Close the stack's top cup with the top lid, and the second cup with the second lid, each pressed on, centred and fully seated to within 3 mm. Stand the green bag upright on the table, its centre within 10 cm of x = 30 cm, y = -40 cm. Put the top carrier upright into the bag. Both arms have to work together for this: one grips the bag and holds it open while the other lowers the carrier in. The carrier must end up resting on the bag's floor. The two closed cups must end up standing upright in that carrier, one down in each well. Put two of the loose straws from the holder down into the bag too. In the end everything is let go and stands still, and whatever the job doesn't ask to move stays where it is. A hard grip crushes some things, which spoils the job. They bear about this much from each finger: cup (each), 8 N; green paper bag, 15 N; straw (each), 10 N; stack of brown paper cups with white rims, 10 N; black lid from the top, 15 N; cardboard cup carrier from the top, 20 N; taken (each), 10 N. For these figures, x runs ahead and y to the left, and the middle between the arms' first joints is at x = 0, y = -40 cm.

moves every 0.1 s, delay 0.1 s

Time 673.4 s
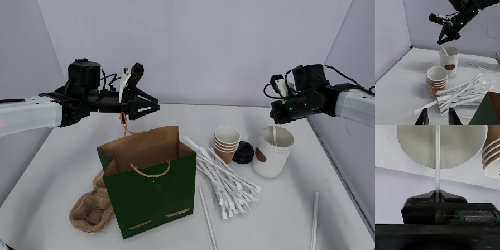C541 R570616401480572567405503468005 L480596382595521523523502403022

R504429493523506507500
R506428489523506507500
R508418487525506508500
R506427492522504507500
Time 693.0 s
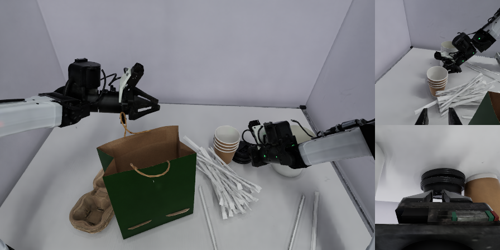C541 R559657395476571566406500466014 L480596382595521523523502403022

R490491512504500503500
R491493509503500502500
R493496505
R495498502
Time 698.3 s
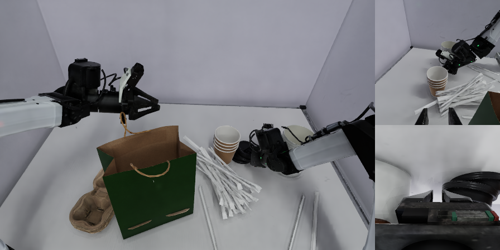C541 R570662397509567573401502511014 L480596382595521523523502403022

R500483510506502502500
R499483510505502502500
R499484510505501502500
R498484509505501502500
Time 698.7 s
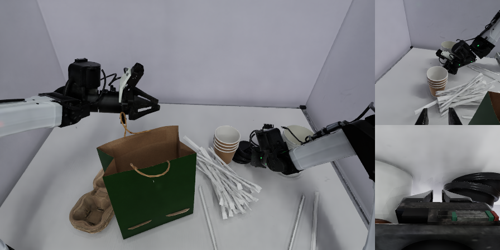C541 R570662397510567573401502512014 L480596382595521523523502403022

R498484509505501502500
R496485509505500502500
R497486508504500502500
R498491505503500501500
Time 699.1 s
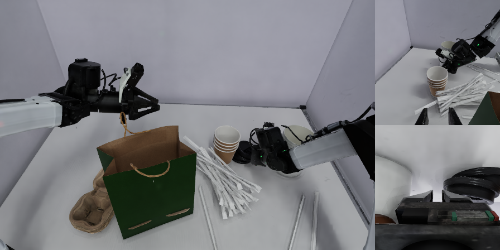C541 R570660398510566575401501513014 L480596382595521523523502403022

R499496502
hold
R500502499
R500502499
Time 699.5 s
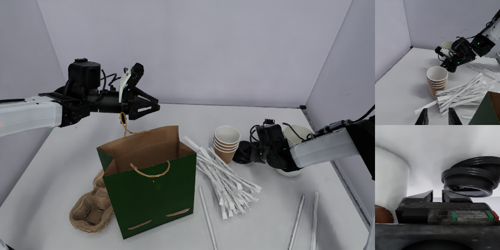C541 R570657400510564576401500513014 L480596382595521523523502403022

R500502499
R500502499
R501502499
R500502499
R500502499
R500502499
R501502500
R501502500
R500490498
R499478496
R498461490
R498446486
R496439480499499500500
R494442474496498499500
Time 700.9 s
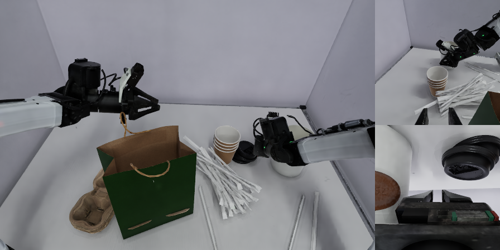C541 R569645398509562578401498513014 L480596382595521523523502403022

R490455463488494497511
R486464455482491496511
R482479451476487495525
R479491448472484495518
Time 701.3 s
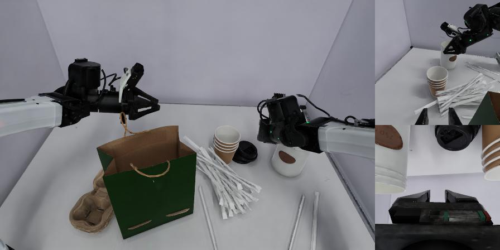C541 R566625392505563578400498509026 L480596382595521523523502403022

R478503448468481495530
R477510447467480494519
R476512447467479494528
R474514447467478494517
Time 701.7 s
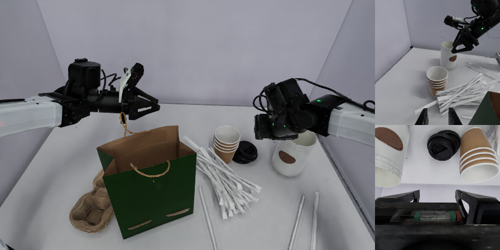C541 R559618382497576565400500495061 L480596382595521523523502403022

R470521449466478493523
R468528451465478492513
R464535456466479491514
R463538460468481491506
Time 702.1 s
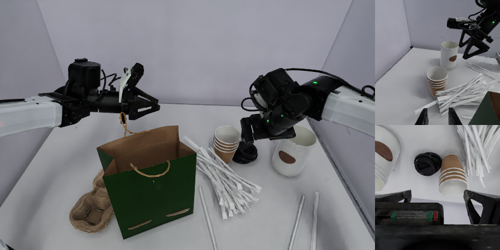C541 R550617373490588546403500477087 L480596382595521523523502403022

R469536466473484492500
R474533471476487492500
R480529475480490493500
R482524480483492494500
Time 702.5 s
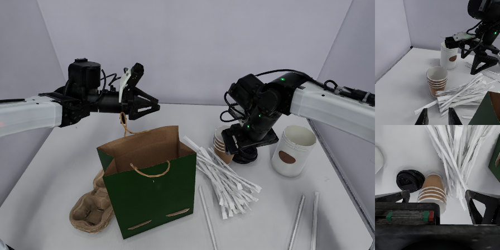C541 R539624368490596527406501465092 L480596382595521523523502403022

R485523481485492495500
R488522481486493495500
R491520482487494495500
R492519483487494496500
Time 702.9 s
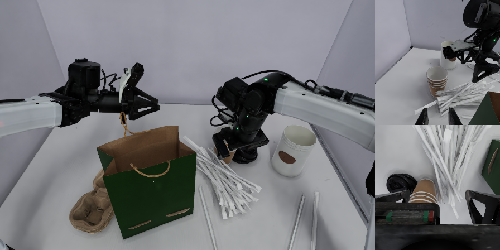C541 R534627367492598520408500461092 L480596382595521523523502403022

R492518484488494496500
R492518484488495496500
R492518483488495495500
R494517483489495496500
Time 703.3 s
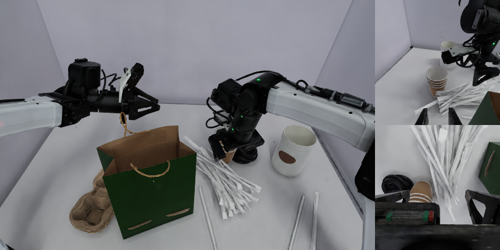C541 R532629366493598517409500459092 L480596382595521523523502403022

R497516483489496496500
R500514484490496496500
R501513485490497496500
R501513486491497497500
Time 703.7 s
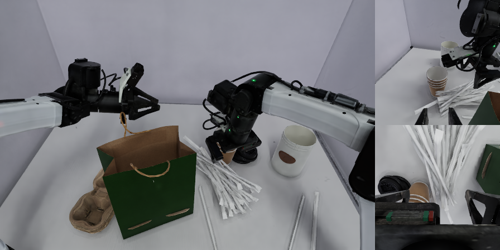C541 R530629366493599515409500458092 L480596382595521523523502403022

R501514486491497497500
R501513487492497497500
R501509489494498498500
R501505493496499498500
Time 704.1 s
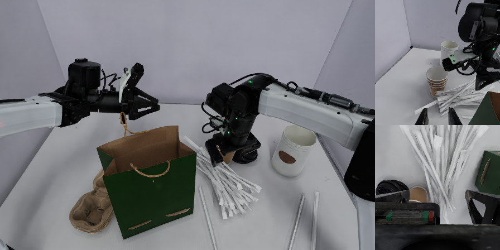C541 R531632364495599510410500456092 L480596382595521523523502403022

R501501497
hold
hold
R499498502
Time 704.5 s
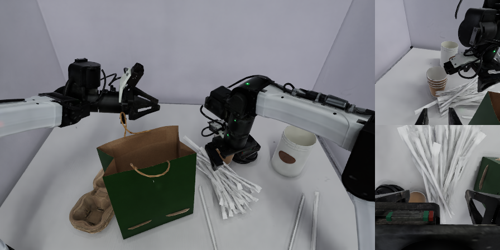C541 R531633362496600507411500455092 L480596382595521523523502403022

R499498503
R499498502
R500499502
hold
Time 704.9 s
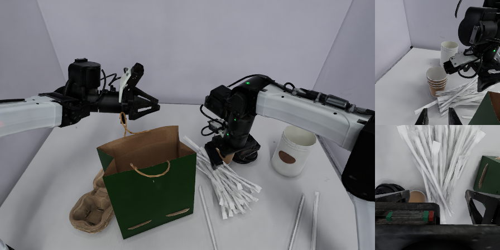C541 R530632362496600507411499455092 L480596382595521523523502403022

hold
R511494506507504503475
R521488511513508505475
R533483515519511507460
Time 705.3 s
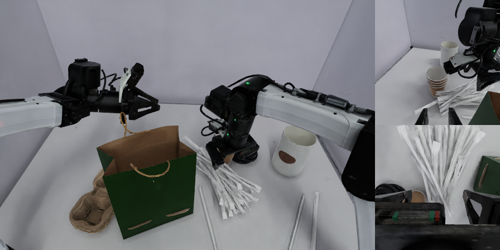C541 R531633362496600507411500455076 L480596382595521523523502403022

R537470522526514510473
R538466532531516512462
R536471536532516512477
R533485538532515511475
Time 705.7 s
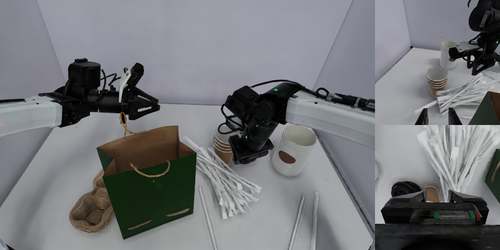C541 R541629364491596525407500463029 L480596382595521523523502403022

R531495541531514510488
R528505545532513509492
R525507549534511509500
R516500542529508508500
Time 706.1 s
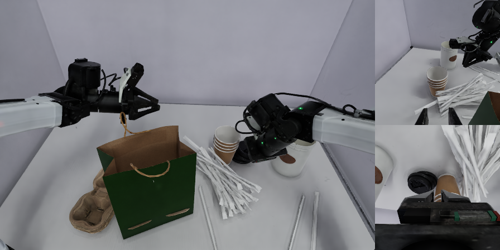C541 R551633370489589545403501474010 L480596382595521523523502403022

R514499543530507508500
R513496546531507508500
R515499541528507507500
R515504542525506506500
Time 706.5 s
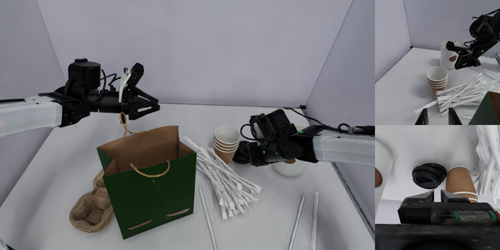C541 R555641378487578561402500479010 L480596382595521523523502403022

R511507545523505505500
R509511540519505504500
R508518537514504502500
R505517537512503502500
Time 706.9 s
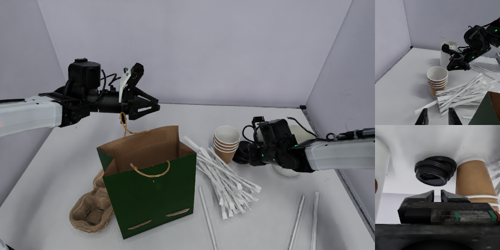C541 R557647388486569571402500482010 L480596382595521523523502403022

R504507531511503502500
R504508529510503502500
R501502529510502503500
R500500527511502504500
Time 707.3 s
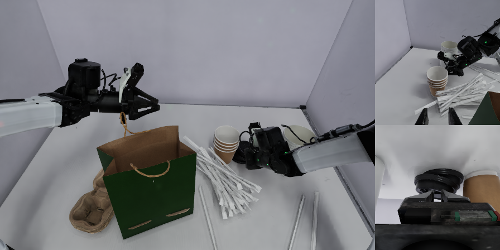C541 R557657393488568573402501482010 L480596382595521523523502403022

R502501522509502503500
R502500516509502503500
R502497514509502503500
R503495513508502503500
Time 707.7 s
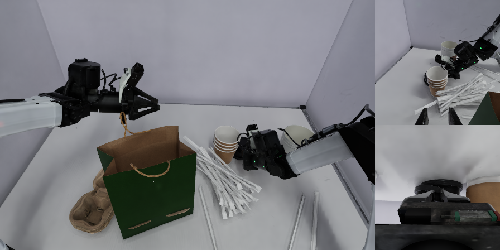C541 R556661396488566574401501483010 L480596382595521523523502403022

R504493510507502502500
R509491508506506502500
R513491507506510502500
R517491507505514502500
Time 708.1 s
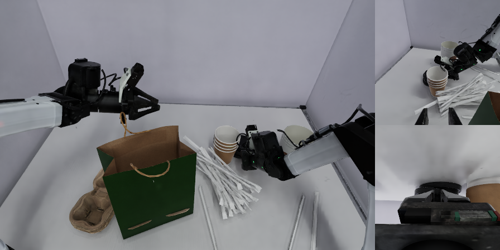C541 R556662397487565575401500483010 L480596382595521523523502403022

R520492506505517502500
R521492505505518501500
R522493504504519501500
R522493504504519501500
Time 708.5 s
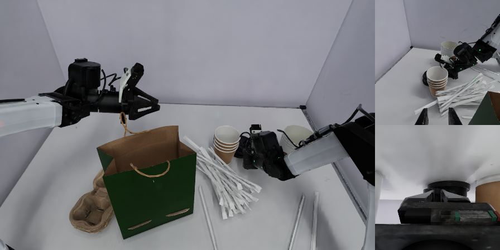C541 R560662398496563577400500494010 L480596382595521523523502403022

R521493504504519501500
R519492504504518501500
R517492504504518501500
R514493503504515501500
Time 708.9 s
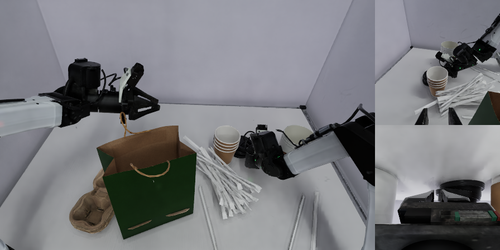C541 R565662398507563577400501508010 L480596382595521523523502403022

R514494502504515500500
R515495501503515500500
R514495502503514500500
R511494502504510500500
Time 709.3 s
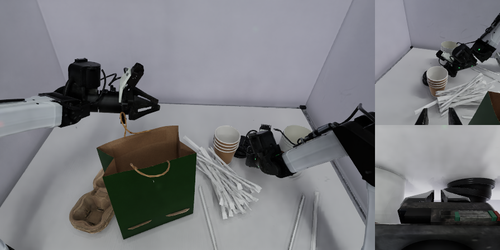C541 R567661398515563576402501519010 L480596382595521523523502403022

R508494502504508500500
R506495502504506500500
R505495502503505500500
R505495502503504500500
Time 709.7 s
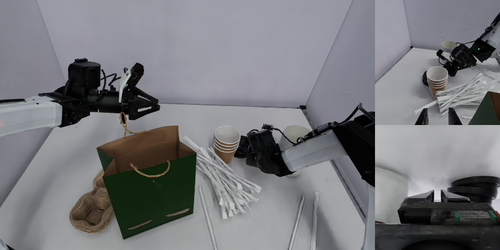C541 R569661398518563575403500523010 L480596382595521523523502403022

R504495502503503500500
R502495502503502500500
R501496502
R500497502
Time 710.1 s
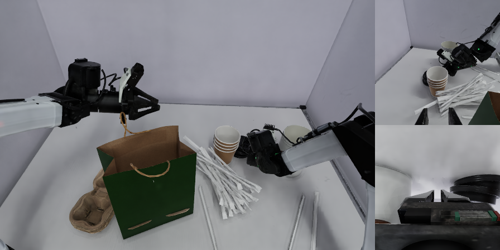C541 R570661398521562576403501526010 L480596382595521523523502403022

R499497502
R499498501
hold
hold
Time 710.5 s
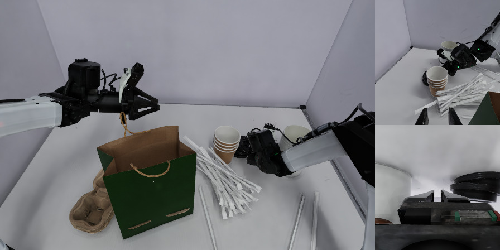C541 R570660398521561577404500527010 L480596382595521523523502403022

hold
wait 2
R498487493
R497472487
R495456481499497500500
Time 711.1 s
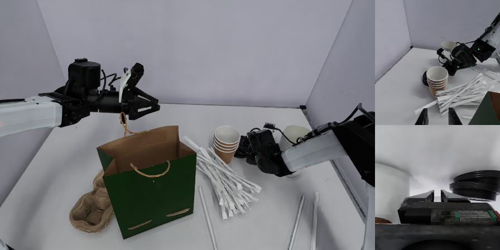C541 R569660398521561577403500526010 L480596382595521523523502403022

R496442477499496500500
R498439475497489499500
R500446472493483498500
R499460475489476496500
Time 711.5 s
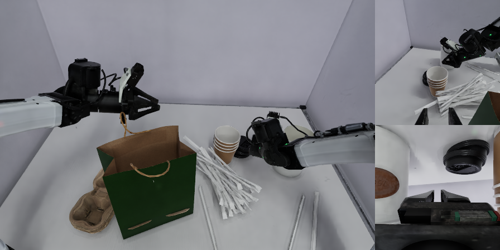C541 R567641394515558580402496521010 L480596382595521523523502403022

R498471479486472495500
R498483487485470494508
R497487495485469494508
R494486501487468495513
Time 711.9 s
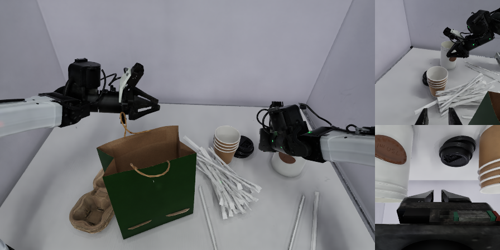C541 R567632390500565576400501500014 L480596382595521523523502403022

R492485502488467496508
R491488504489466496514
R492493505488466495509
R492502506487466494515
